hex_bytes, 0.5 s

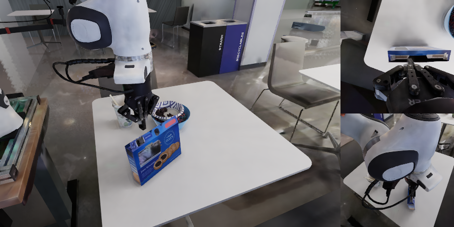R -78 355 442, 3 100 -2, 70 0 71, 0. Camera 553, 1 57 82, 100 -1 0

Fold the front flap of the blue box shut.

79480186D7FF9D47FCFF9
